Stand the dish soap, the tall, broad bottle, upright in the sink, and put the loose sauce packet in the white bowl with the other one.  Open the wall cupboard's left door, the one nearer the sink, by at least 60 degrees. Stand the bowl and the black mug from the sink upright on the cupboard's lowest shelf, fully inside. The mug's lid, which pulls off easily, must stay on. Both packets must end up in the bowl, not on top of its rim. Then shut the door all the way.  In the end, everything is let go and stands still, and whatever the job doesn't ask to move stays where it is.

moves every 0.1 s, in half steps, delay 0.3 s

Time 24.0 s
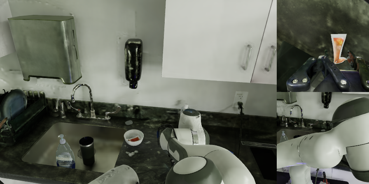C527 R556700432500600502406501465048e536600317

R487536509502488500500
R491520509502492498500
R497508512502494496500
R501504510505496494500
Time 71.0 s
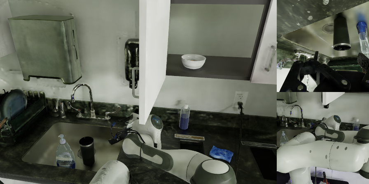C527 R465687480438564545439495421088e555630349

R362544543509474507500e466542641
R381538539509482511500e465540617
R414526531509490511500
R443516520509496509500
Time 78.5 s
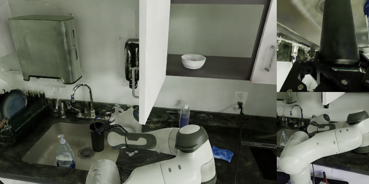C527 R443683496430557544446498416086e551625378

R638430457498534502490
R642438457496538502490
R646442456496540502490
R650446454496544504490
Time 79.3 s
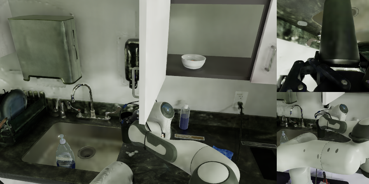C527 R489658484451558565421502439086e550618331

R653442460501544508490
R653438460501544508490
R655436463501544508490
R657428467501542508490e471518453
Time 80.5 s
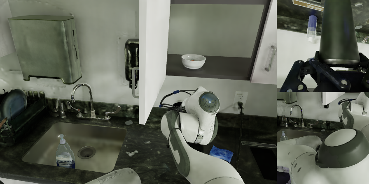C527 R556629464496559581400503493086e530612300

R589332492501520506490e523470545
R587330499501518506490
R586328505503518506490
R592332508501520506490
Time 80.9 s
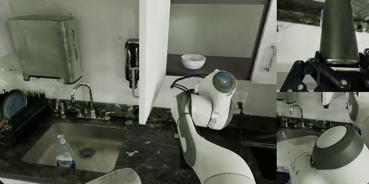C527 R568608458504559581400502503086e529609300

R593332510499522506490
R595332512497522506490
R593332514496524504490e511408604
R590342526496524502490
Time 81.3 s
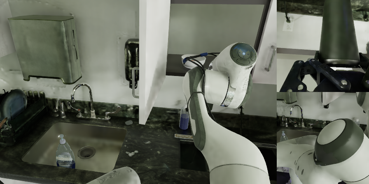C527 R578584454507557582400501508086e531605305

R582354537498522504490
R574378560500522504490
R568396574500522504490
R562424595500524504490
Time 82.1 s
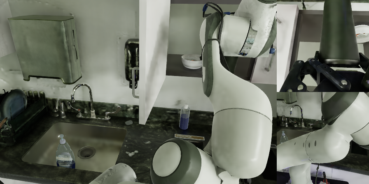C527 R595551461517558580402501520086e533587329

R537478637504526498490
R538482613504524496490
R539482587505524494490
R538490542505522492490
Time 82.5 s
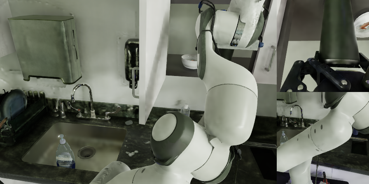C527 R597552480519560578403498525086e533583345

R537504508503520492490
R535514492503518492490e508508483
R532524487501516494490e511510473
R523520490501514494490
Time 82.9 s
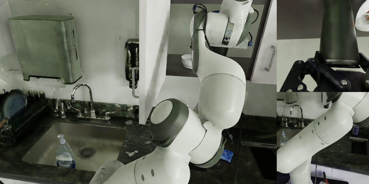C527 R598554493520559578404497528086e533582356

R521518496500512498490
R520516500500510498490
R520516502500510498490
R520516502500510498490
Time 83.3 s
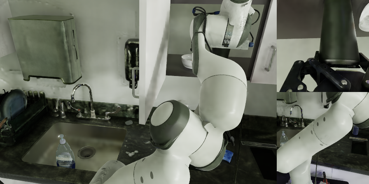C527 R599554491524558578405499530086e533582354

R520516502500510498490
R520516502500510498514
R520518502500510498500
R518516504500508498500
R516516502
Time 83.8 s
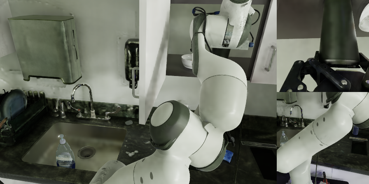C527 R600554491524558578405499531086e533582353

R512502501
R506490501
R502486500
R498486500
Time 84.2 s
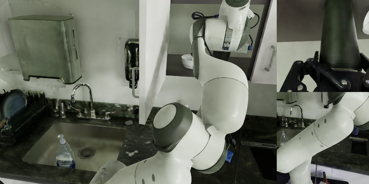C527 R601557491527559576406499534088e534583353

R498488500
R498490500
R500494500
R502496498
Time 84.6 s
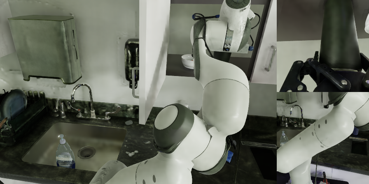C527 R602557491527558577406499534088e535584353

R502496498
R502496498
R502496498
hold
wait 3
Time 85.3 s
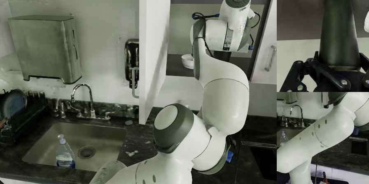C527 R602556491527557577406499534088e535584353

R502504500
R502506500
R502504500
hold
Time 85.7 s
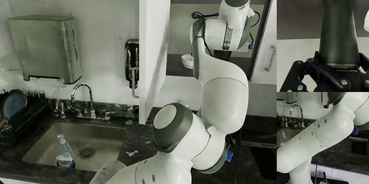C527 R602555491528557577406500534088e534583353

hold
hold
R492494483
R484488464
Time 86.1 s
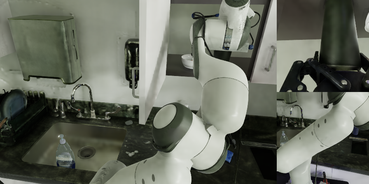C527 R602556491528558576406500535088e534583352

R475480439
R467476418
R457478399
R448482390
R438486387502494504500
R434488388502492504500
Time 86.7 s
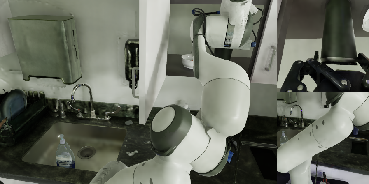C527 R601552484530558576407501536088e533582348

R441494413504492504500
R449500436506490505500
R461508472508488505500e513532451
R468514495508488505500
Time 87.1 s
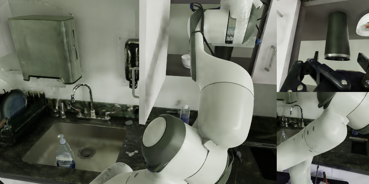C527 R597547468533560573408503539088e528580336

R472514503508488505500
R474510503508488505500
R476506501508488505500
R476504501508490505500
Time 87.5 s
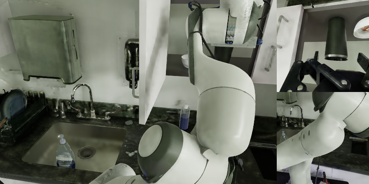C527 R595547462533560573408503539088e527580331

R476504501508490505500
R476504501508490505500
R480502500508490503500
R488502497508492503500
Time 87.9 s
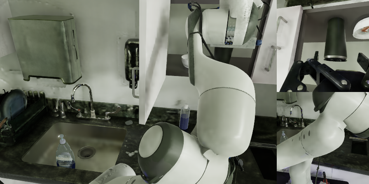C527 R594547463532560573408502539088e527581331

R496500496506494503500
hold
hold
R502498504
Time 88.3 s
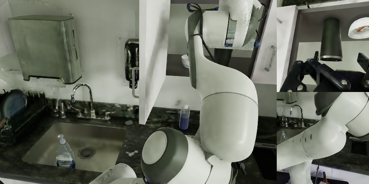C527 R591548463528559576406500535088e529583329

R502496504
R502498502
R506498499
R506498499
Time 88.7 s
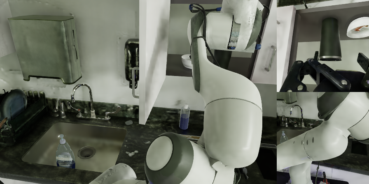C527 R591548463526558577406498533088e530585328

R506498499
R506498497
R506498497
R506498499
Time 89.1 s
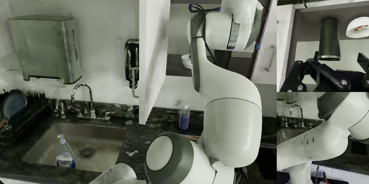C527 R591548463526558577406498533088e530585328

R506498499
R506498499
R506498499
R506498497
R506500497
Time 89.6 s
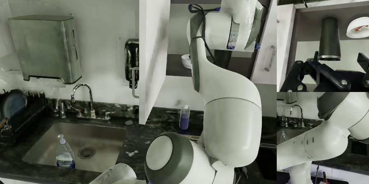C527 R591548463526558577406499533088e530585328

R506500497
R504502498
hold
hold
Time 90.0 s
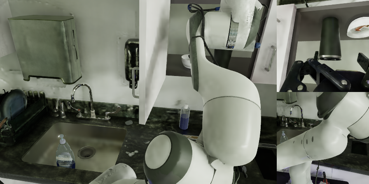C527 R591547463527558577406500534088e530584329

hold
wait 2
R488496481500500502460
R478494459498500502460
R460488425496498504460
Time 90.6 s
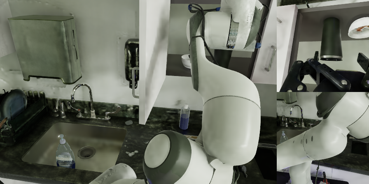C527 R592548463528558576406500534088e529584328

R441488397494496503460
R418488366491492505460
R402490348491490507460
R394492333491486509467
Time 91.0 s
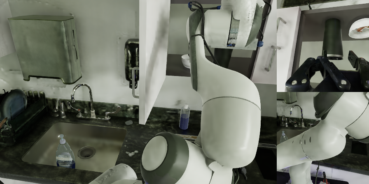C527 R591545457530559575407501536050e527583326

R392492327493484509483e477552401
R394494329495482510493e482556409
R395494336495480508500
R396498344495482508500
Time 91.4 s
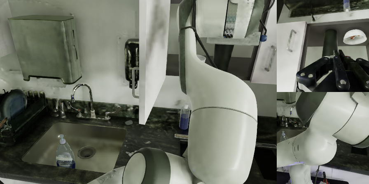C527 R581541436530565570407503538004e520583315

R396498348495484508500
R389498357495492508500
R382496364495498508500
R371498375495506508500
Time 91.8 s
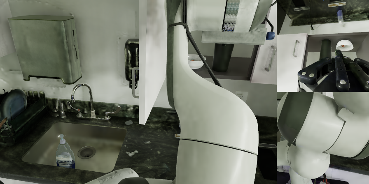C527 R568538411526569567406502535000e514587305

R362500386495514508500
R352504399497524508500e433520450
R343510410497530508500e427518454
R333518423497536508500
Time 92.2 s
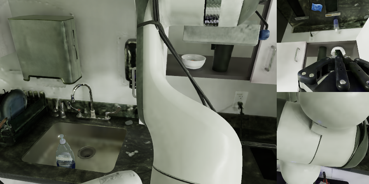C527 R552535392527573563407501537000e506588298

R331524429497542508500
R336528438495546506500
R343528447495548506500
R365524469495546506500
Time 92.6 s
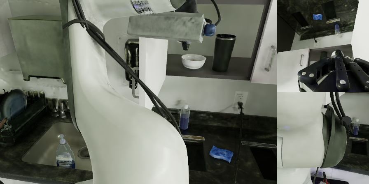C527 R530532380535575556415500553000e494587294

R382522491495544506500
R409520520495542506500
R427520540497540508500e442468532
R449520565497536506500e455462541
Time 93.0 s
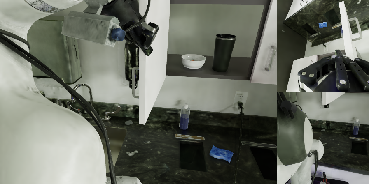C527 R507534374547576545430500572000e479586292

R461522582499534506500
R477522602499534506500
R487520617502534504500
R495518620502532504500
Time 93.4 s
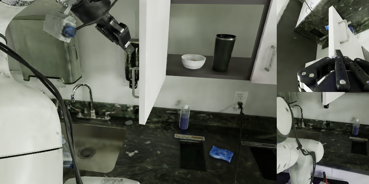C527 R497535381555576533447501585000e469580298

R497516618502532502500
R518512589502526502500
R536504560504518500500e501476542
R587494497506502499500e528504485
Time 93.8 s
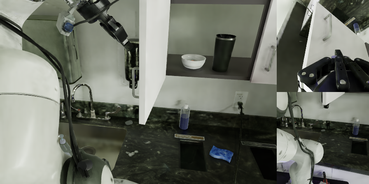C527 R497538400560577522463501593000e464573308

R631486446506488497500
R655486426507476495500
R657498427507470493500
R500500500500500500500
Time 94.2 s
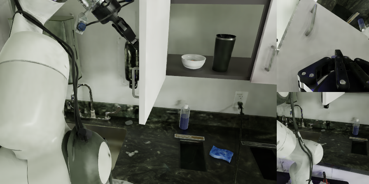C527 R506540411562577516473502596000e463568316

R500500500500500500500
R473504505
R474502503
R483500494
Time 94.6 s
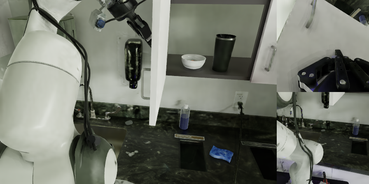C527 R514539410561577518471501596000e465568315

R487498487
R490498485
R491498487
R493498491
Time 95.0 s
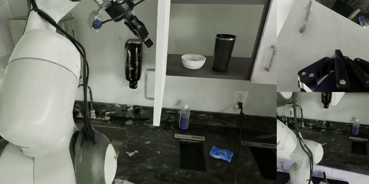C527 R512539413562577517471502596000e465567316

R495500493
R497502494
R498504496
R498504496
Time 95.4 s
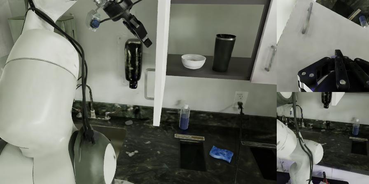C527 R511539412562577516472502596000e465567316

R498504498
R498506500
R498506500
R500506502
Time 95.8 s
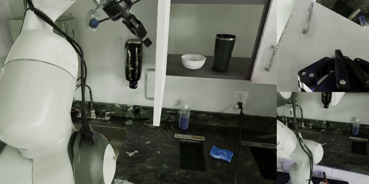C527 R511538411562577517472502596000e465568316

R500506500
R500504500
hold
hold
hold
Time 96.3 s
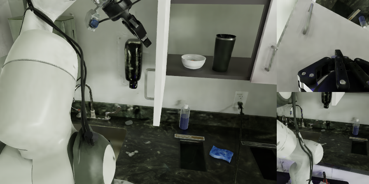C527 R510539411561577517472502596000e465568316

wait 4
R514500498502494498500
R529500491504490496500
R550500485505484494500
R567500477505480494500
R585500475505478492500
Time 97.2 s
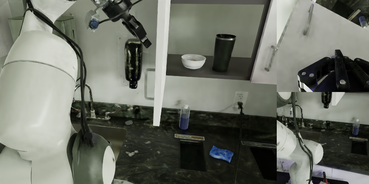C527 R511539411561577517472501596000e465568315

R597502476503478492500
R621502479501476488500
R641500481500476486500
R660500491500474484500e589526461
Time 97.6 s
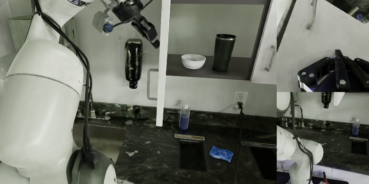C527 R519539408560576524464498593000e466571310

R669498502502472484500e598524468
R667498520502472484500
R661496534502472484500
R652494549502472482500
